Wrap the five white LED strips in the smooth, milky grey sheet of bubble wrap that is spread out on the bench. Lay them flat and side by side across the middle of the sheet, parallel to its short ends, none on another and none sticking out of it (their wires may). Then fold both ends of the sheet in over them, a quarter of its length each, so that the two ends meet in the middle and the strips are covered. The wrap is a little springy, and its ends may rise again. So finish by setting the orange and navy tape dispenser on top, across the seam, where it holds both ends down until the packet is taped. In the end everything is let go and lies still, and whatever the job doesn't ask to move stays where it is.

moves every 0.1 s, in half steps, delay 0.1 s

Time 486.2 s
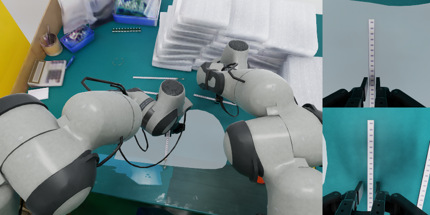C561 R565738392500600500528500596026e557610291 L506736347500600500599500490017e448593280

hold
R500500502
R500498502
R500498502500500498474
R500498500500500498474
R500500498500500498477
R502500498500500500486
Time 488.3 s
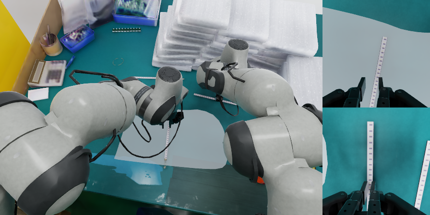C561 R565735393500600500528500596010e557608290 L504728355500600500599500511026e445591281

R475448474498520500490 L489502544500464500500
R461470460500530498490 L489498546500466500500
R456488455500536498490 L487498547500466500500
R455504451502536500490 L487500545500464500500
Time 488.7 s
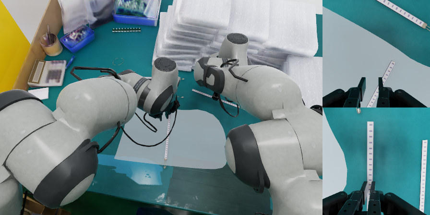C561 R559726387500600499545501589010e555601284 L501728365500600500593500538026e447595284

R456502453502538500490 L487500545500464500500
R458498454502538500490 L489500546500464500500
R454498455500536500490 L489500546500464500500
R454502455500538500490 L489500546500464500500
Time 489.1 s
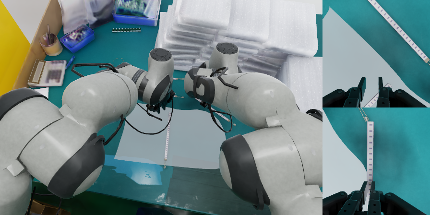C561 R549726377500600499568500573010e550595278 L498728375499600500579500562026e448598288

R456502455502538500490 L489498546500466498500
R456500455502538500490 L489500546500466498500
R456498453502538500490 L487500547498464500500
R456498455500536500490 L489500546498464500500
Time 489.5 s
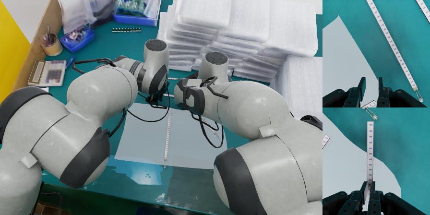C561 R540727367500600499587500550010e546591272 L494729385500600500559500581026e449603292

R456500455502536500490 L491498546500464500500
R456502455502538500490 L487498547500464500500
R456500457502538500490 L487498547500466500500
R459500460500534502490 L491500544500468498500
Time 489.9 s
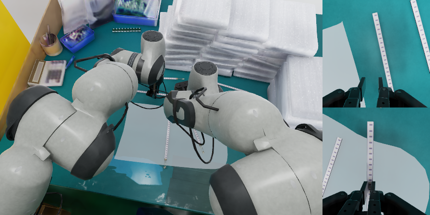C561 R530727357501600499597500524010e543588266 L491728395499600500534500594026e450608296

R466498467500528502490 L494500536500474498500
R475500474502524500490 L494498527500480500500
R488500486502512500490 L501496516500488500500
R488500488502510500490 L503498504
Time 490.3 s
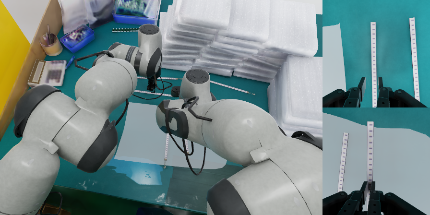C561 R523726351500600500600500505010e541585262 L490729402500600500517500599026e450613300

R492500489500512500490
R486498486500510500490
R486500488500510500490
R490500491502510500490
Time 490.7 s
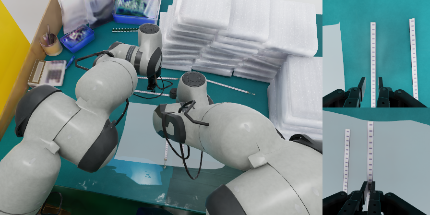C561 R521726348500600499600500497010e540585260 L490729402500600499516501599026e450613300

R492500491502508500490
R490500489500508500490
R490500491500508500490
R495498497
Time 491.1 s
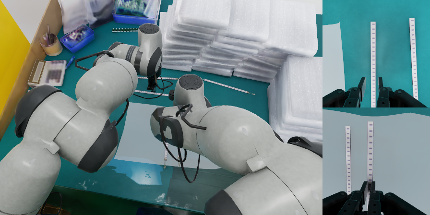C561 R519727346501600500600499490010e539584259 L490728402500600499516501599026e450613300

hold
hold
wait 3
R498514502 L500516500
R498526502 L498528500
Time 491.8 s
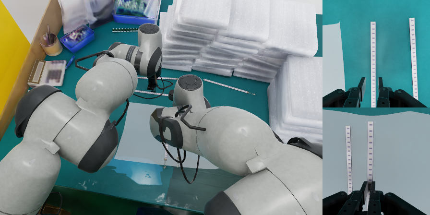C561 R518727346501600500599499489010e539584259 L490729402500600499516501599026e450614300

R499532504 L498532502
R497524507 L501524504
R497514507 L503514504
R499514504 L502514502
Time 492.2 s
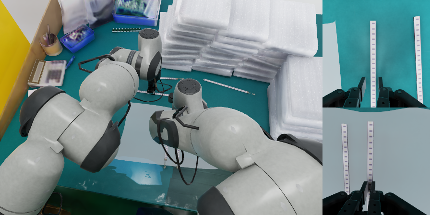C561 R518731346501600500599499489010e537587261 L489734402500600500516500599026e451616301

R498518502 L502516502
R498518502 L500516502
R496512503 L501512504
R499510504 L503510504
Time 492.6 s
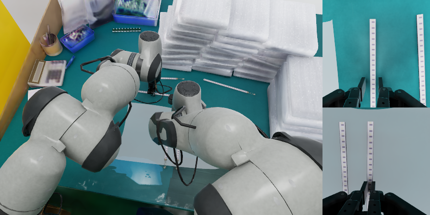C561 R518734346501600500599499489010e536588263 L489737402500600500516500599026e451617302

R499506504500500502514 L502506502500500500474
R499504504500500502508 L502502502500500500474
R498502502500500500508 L500500502500500500478
L500500502500500500488
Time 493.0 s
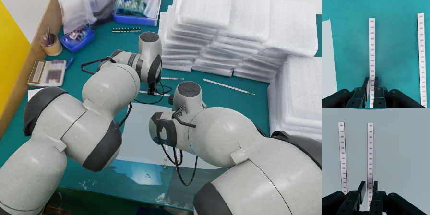C561 R518735346500600500599500489017e536588263 L489738402500600500516500599011e451618302

L500500500500500500490
L500500500500500500490
L500500500500500500490
L500500500
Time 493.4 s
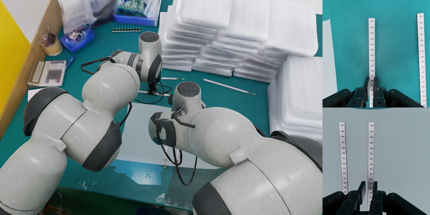C561 R518735346500600500599500489017e536588263 L489738402500600500516500599010e451618302

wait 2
R502484502
R502466502
R521458515500514500524
R539464526500528500524
R553486538500532500522
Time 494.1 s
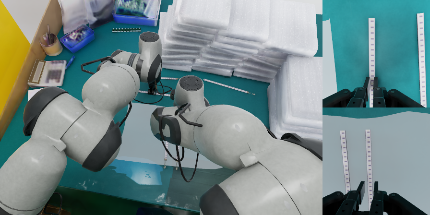C561 R521729349500600500598500481025e538586262 L489738402500600500516500599010e451618302

R550498542500534500512
R548502545500536500500
R550502542500538500500
R550498542498536502500 L500484500
